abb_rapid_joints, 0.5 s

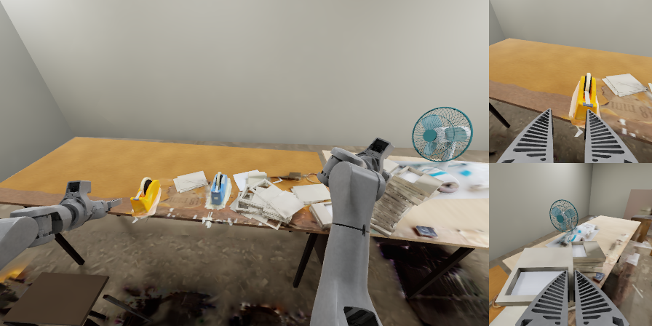R joints -41 22 4 -123 -1 -54 -58, 582 -442 346, 49 -76 -43, -84 -54 0, 9. L joints 62 43 -17 -95 -45 41 1, 605 556 165, 78 14 -61, 17 -99 0, 59. Base. Camera 63 27 758, 81 0 -59, 1 -100 1
T_ROB_R: MoveAbsJ [-41.3,21.6,4.4,-123.0,-0.6,-54.4,-58.2], vmax, fine, tool0;
T_ROB_R: g_MoveTo 8.9;
T_ROB_L: MoveAbsJ [61.8,43.2,-17.4,-94.9,-45.1,41.4,0.9], vmax, fine, tool0;
T_ROB_L: g_MoveTo 59.2;
Set_base [0.0,0.0,0.0];

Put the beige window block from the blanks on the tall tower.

T_ROB_R: g_MoveTo 0.0;
T_ROB_L: g_MoveTo 60.4;
Set_base [-0.9,-16.9,2.0];
